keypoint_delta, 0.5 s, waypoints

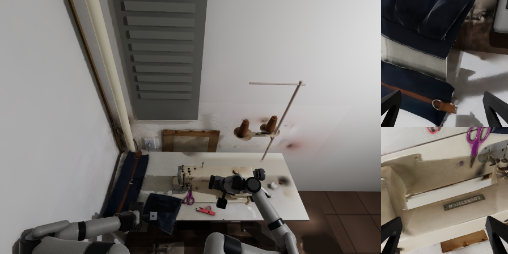R 182 952 516, -14 91 38, -96 -21 15, 89. L -238 1077 401, -2 95 30, 1 30 -95, 89. Camera 1207, 2 71 71, 100 -3 0

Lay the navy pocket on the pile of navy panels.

R474534515504501490502508488 L499501498
